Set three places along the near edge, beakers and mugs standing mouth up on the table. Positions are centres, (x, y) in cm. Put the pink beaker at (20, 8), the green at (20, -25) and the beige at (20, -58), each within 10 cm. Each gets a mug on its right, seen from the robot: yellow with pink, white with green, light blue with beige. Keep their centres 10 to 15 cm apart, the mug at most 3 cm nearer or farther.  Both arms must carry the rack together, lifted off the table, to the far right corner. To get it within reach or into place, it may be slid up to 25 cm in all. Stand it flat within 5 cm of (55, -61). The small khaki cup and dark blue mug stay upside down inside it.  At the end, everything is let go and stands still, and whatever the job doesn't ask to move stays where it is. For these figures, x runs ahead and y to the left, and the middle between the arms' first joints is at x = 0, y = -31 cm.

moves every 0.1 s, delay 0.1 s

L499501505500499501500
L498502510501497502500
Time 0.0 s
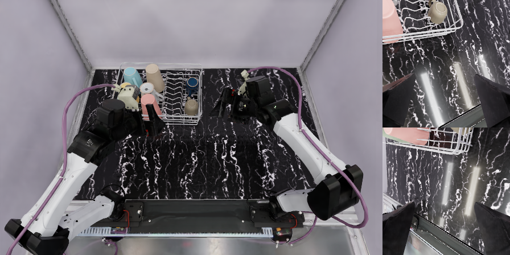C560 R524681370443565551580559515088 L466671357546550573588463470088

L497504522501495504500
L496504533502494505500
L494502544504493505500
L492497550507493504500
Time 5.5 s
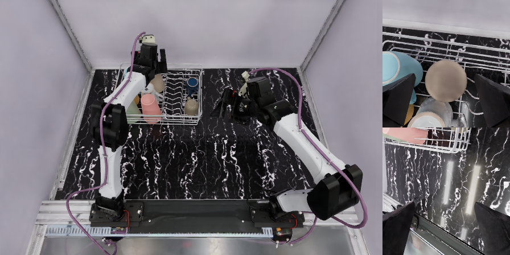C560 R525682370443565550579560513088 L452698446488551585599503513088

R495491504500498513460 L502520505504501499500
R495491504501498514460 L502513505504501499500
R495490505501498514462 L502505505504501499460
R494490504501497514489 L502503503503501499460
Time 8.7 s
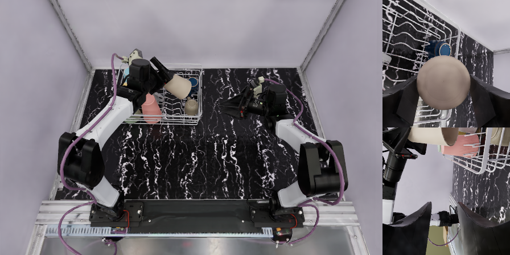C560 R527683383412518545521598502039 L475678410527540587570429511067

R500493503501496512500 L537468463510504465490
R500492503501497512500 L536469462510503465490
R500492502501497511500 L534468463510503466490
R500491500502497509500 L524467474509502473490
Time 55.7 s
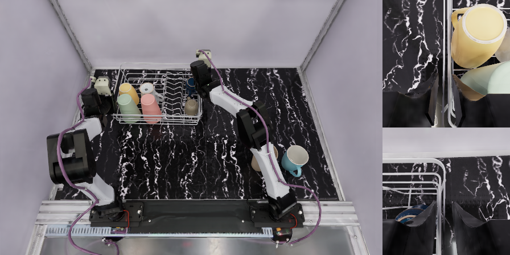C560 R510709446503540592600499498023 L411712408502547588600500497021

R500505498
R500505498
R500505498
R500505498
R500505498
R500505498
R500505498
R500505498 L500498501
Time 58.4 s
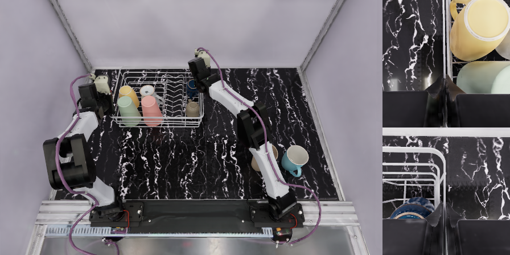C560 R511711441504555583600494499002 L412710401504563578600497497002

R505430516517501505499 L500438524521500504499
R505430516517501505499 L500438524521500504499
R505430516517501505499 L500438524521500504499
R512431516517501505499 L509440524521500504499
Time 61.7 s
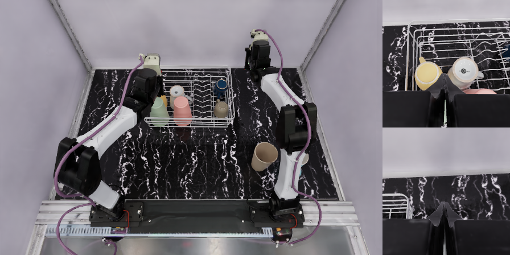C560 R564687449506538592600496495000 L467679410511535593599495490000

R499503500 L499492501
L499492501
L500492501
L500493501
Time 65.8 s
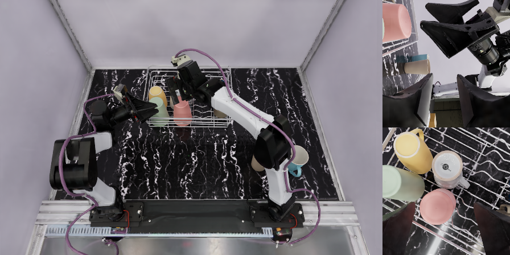C560 R489687403463562569588500548086 L466680379587496549499400495037

R489513497497496497500 L499503489494507491500
R490513498497497497500 L499503490495506494500
R492511498498497497500 L499501491497504497500
R494508498498498498500 L498502493497503498500
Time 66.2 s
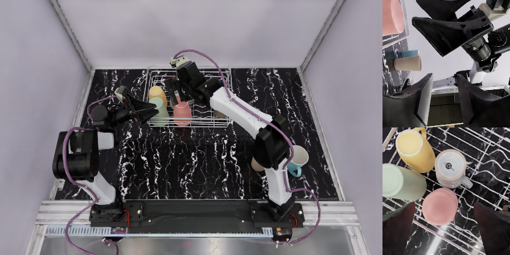C560 R488688402462563567587500549086 L466679377588490546490401497037

R494507498499498498500 L498505495496502499500
R494507499499498498500 L498507495495502499500
R495507499499498498500 L499508496495502499500
R497506499 L500507498496501500500
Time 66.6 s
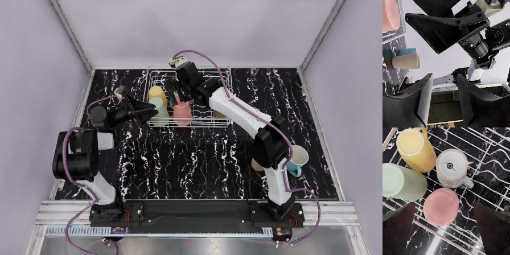C560 R486689402462564567587500549086 L465679376589490544489401499037

R499503499 L500504499
hold
R500498501
hold
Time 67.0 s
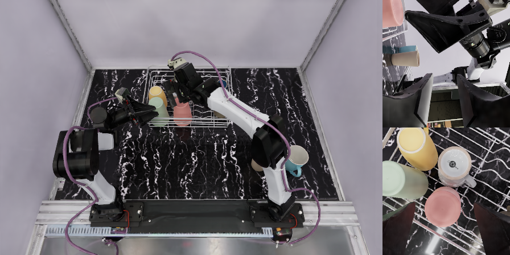C560 R486690402462565566587500550086 L465680376590490544489401501037

hold
hold
hold
L500498500
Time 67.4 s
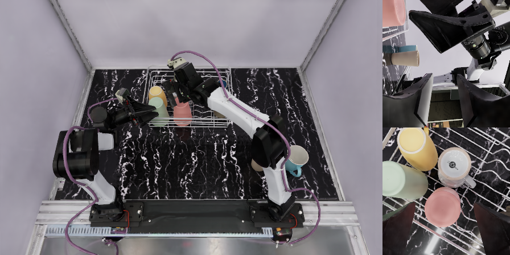C560 R486690402462565566586500550086 L465681376590491544489401503037

L500497500
L500497500
L500497500
hold
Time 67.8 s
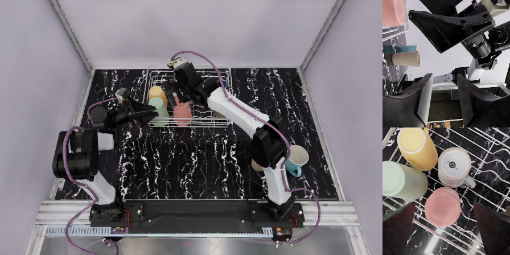C560 R486690402462565566586500550086 L465681376590491544489401502037

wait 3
R500507498
R499515496
R499527496
R500536496
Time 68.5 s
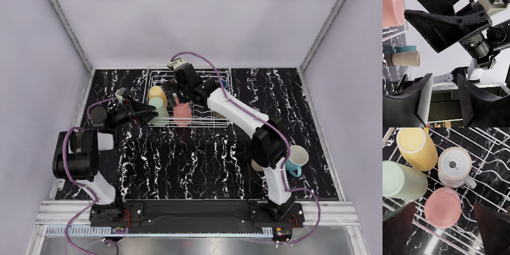C560 R486693402462565565586499551086 L465680376590491544489401501037

R499531498
R498523501503501502500
R497512503504501503500
R497508503503501503500
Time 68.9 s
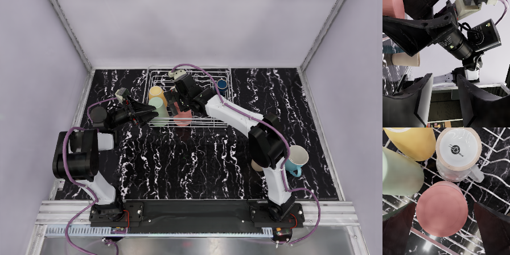C560 R487705400463567564586499551086 L465680376590491544489401501037

R498504502503501502460
R499503501502501501460
R501504500501501501460
R501504499501501500460
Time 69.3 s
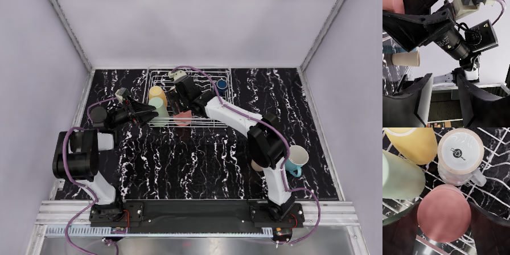C560 R486705401462565565586499551068 L465680376590491544489401501037

R502504499501501500460
R502504499500501500460
R502504499
R503504498
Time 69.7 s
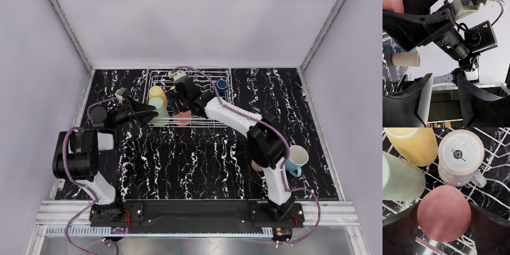C560 R485705401461564566586499551068 L465680376589491544489401501037

R503493497
R504482497
R504468497
R504453497
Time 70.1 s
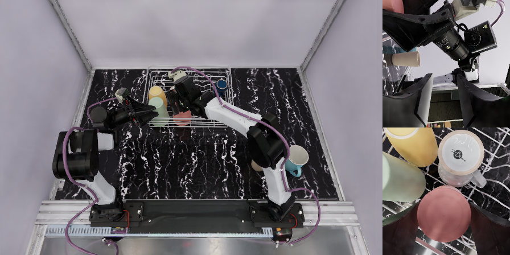C560 R485704401462565566586499551068 L465680376589491544489401501037

R502441499
R501436498500501503490
R504440496498502504490
R505447495496502504490
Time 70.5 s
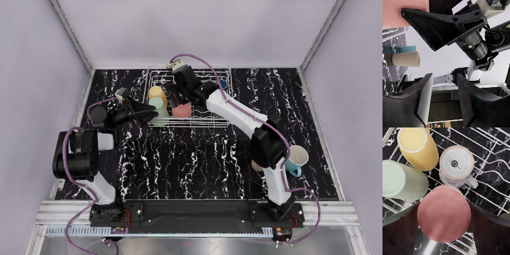C560 R485690402462564566586499551068 L465680376589491544489401501037

R509450493493504509490
R512454491490505513490
R514466490489505513490
R519471488488506517490
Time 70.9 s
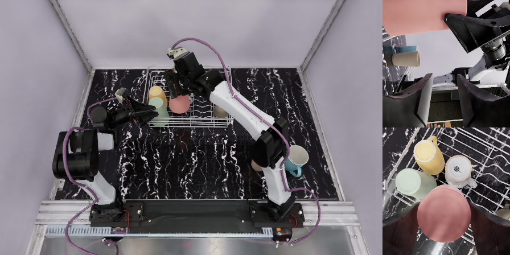C560 R486676399458564564587509548068 L465680376589491544489401501037

R521472486488508521490
R524473482489509526490
R523467481491509530490
R519463484495509533490
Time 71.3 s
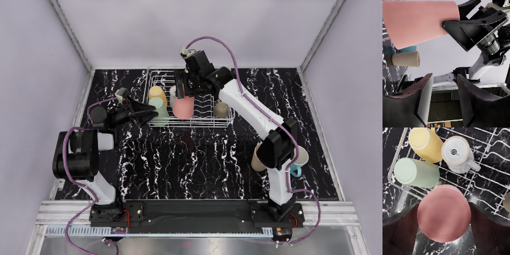C560 R493679395457569558589524538068 L465680376589491544489401501037

R515460488497509535490
R512463490498509536490
R511465491498509536490
R511465491499509536490
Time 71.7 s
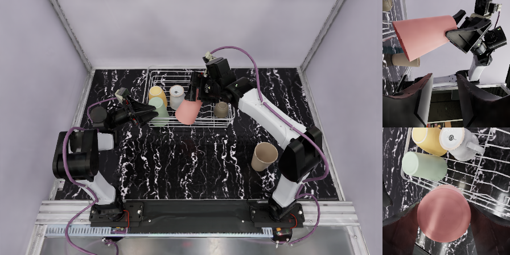C560 R501679390448563557584548524068 L465680376589491544489401501037

R511463492500509536490
R511461491501508536490 L506500500
R512460492501508536490 L512500500
R512460492502508536490 L523500500501501500500
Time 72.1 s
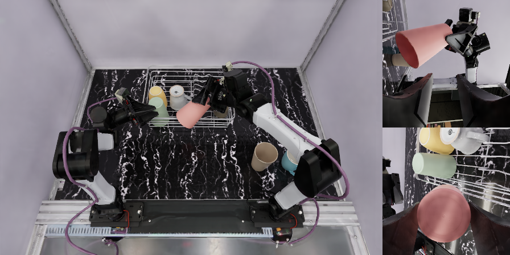C560 R508680385440553560571569511068 L466680376589491544489401501037

R513461492502508535490 L533501499
R514462491503507535490 L537502500
R514461491504507534490 L536502502
R509460495506504528490 L524502504
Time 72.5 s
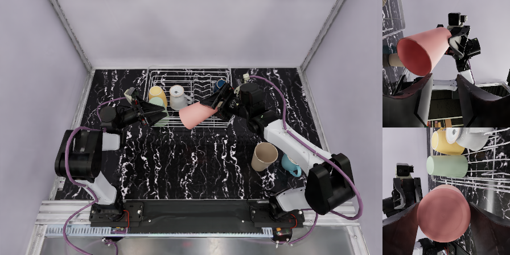C560 R514681381435539565552586500068 L475680375590490541489401501037

R506460497507503524490 L520501504
R505460498507502522490 L518501504
R507466497506503520490 L519501503
R507468497506502517490 L519501501
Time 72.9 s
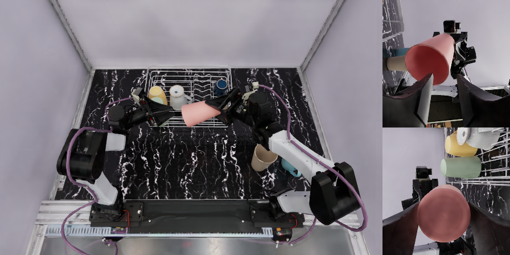C560 R517679379433527569535594496068 L482681376590490543489401501037

R504468499507501513490 L512501501
R504468499507501514490 L509502502
R506470498506502514490 L509503501
R507473497506503516490 L511502500
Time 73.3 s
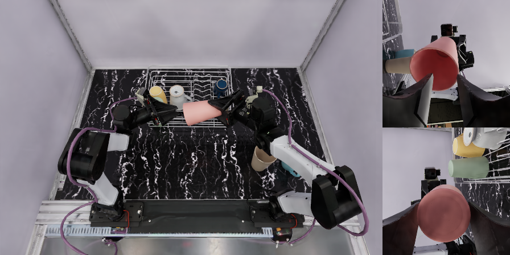C560 R518678378433521571525597496068 L485680376589490544489401500037

R508472497506503516490 L512503499501501501500
R508470499507504519490 L509503500
R508469500507506521490 L506504500
R507468502507505518490 L504505500
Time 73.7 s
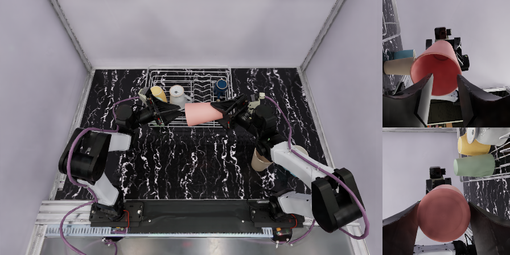C560 R519679376433515573515599493068 L488679376589489543489401500037

R505467503507504514490 L504506500
R505466505508503510490 L504506500
R504469505508502507490 L504506499
R504474504507502505490 L503506499
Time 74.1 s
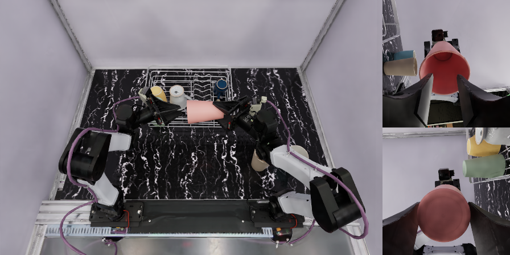C560 R520677376434508575505600494068 L488679376589489544489401499037

R504477504506502504490 L502505500
R503479503506501504490 L501504501
R502481502505501503490 L500503500
R502486502504501502490
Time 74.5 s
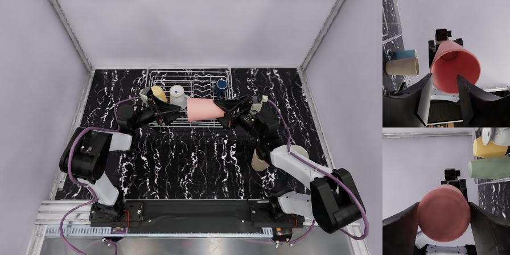C560 R520674376434504575502600497068 L489681376590490543490401499037

R500490502
R500493502
R500496502
hold
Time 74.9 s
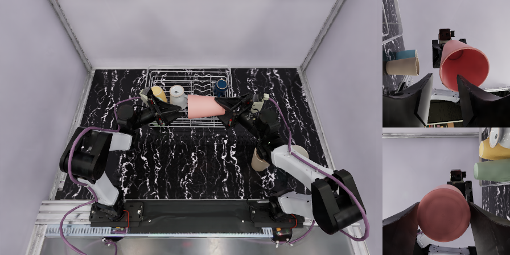C560 R521670376435500576500600500068 L489681376590490543490401499037

hold
R500502501
R500502500
R500502500
hold
R500502500
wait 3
L506501498
L511501496499500500500
L520500497
L525499499
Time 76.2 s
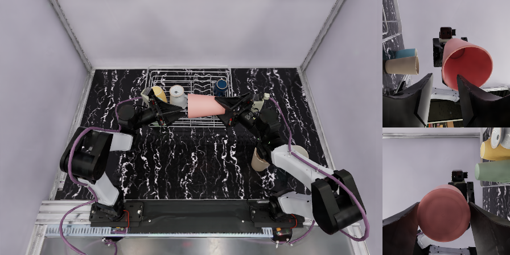C560 R521670376435500576500600500068 L492681374591491541490401500037

L526498503
L525496507501497500500
L518496509501496500500
L513498509501496500500
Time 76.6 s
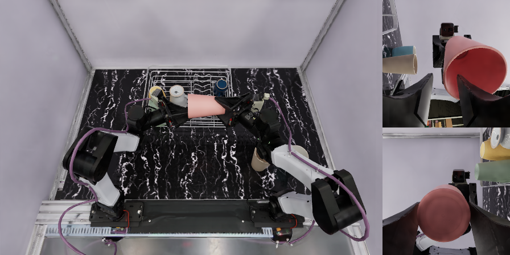C560 R521670376435500576500600500068 L500681373591491540490401501037

L506498508501496500462
L503498507501497500462
L501498506501497500476
L500496505502497500495
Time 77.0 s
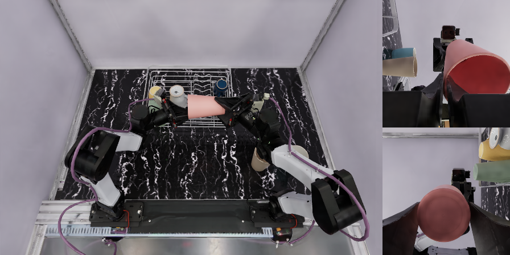C560 R521671376435501576502600501068 L502681374591493541490401503006

L500495505503497500495
L500495505503497500495
R499499500499500501521 L500495505503497500495
R499499500499500501521 L500495504503497500495
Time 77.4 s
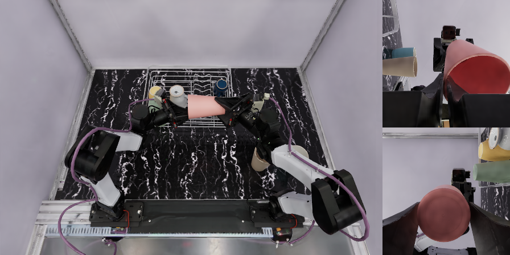C560 R521671377435501576502600500068 L502682374591493541491401504006

R499499500499500501520 L499495504504497500495
L500495501
L500495498
L501495496
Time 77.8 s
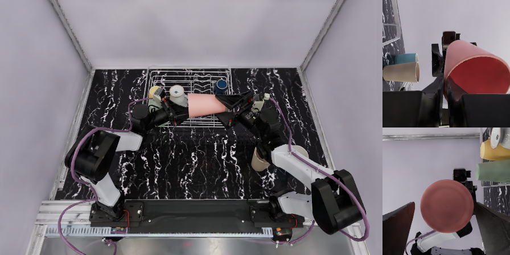C560 R521670377435500576499600499087 L501682376589493545492400500005

L501496496
R507502500 L493497496
R514502500 L485497496
R524502499 L472495496
R530504497 L460493495
R520508495501495495500 L458484491500502503495
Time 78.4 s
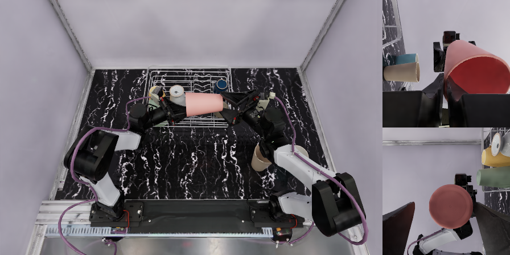C560 R527668379439498579498600501087 L498681377589492545492400499005

R506514494501492491500 L462478485499504507495
R490519497503489486500 L466482479497505514495
R480517502506488482500 L466492478496505519495
R475514511508489480500 L463507481493504522495
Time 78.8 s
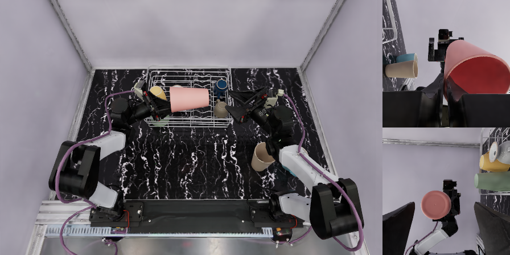C560 R531667380436499577506600507087 L483669375588496546499400492005

R471512515510490479500 L460520481490503524495
R468513514510489478500 L459528479488504524495
R468515514510490478500 L458529475488504524495
R469516515510490478500 L459526470489505523495
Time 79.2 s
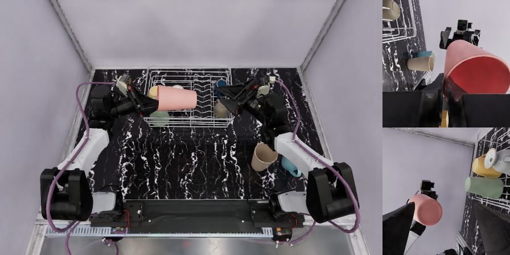C560 R525666386432501573520596517087 L472668374586513549519402493005

R469517516510490478500 L459524466489506522495
R470518516510491477500 L460523463489507521495
R470518516510491477500 L461522462490507520495
R470518516510491477500 L463528464489506518495
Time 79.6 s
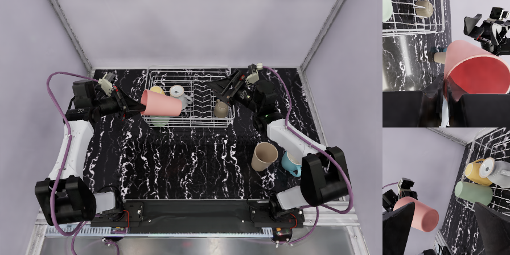C560 R515666393427506568537587532087 L455670369578537550546411494005

R471519517510491477500 L463533465488505518495
R472521517509492477500 L464535467488504517495
R472522517509492477500 L464533469490504517495
R472526517509492477500 L464531471491504517495
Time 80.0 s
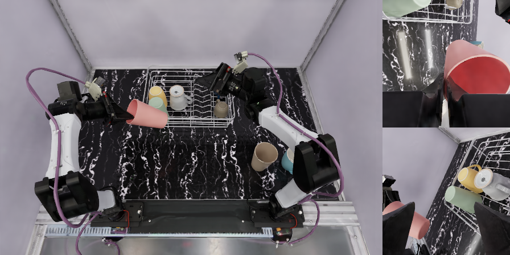C560 R508665399424510564548576544087 L444676364570553549561421497005

R472529517509493477500 L464530472492503516495
R474537517508493478500 L464529473492503516495
R475541516508493478500 L465528474493503516495
R477544515508494480500 L465527474493503515495
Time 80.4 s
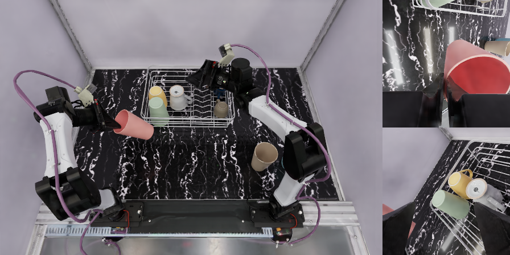C560 R500668405423517561557561555087 L431683359557567548576435499005

R478544514508494481500 L465527475493502515495
R479544513508494482500 L465527475493502515495
R479542513508494482500 L466528475492502515495
R479541513508494482500 L467529474492502514495
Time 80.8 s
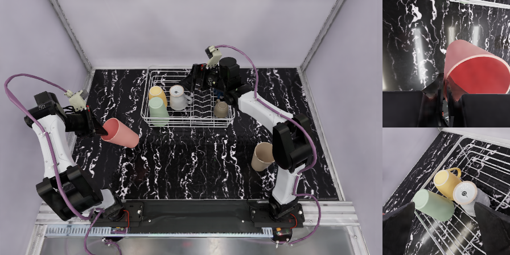C560 R494677411423524559563547563087 L418688356542577548588453499005

R478540512508494483500 L467531473492501514495
R479538511508493483500 L468531473493501513495
R481536510507494484500 L471528476494501513495
R486529506504495487500 L481521481495502509495
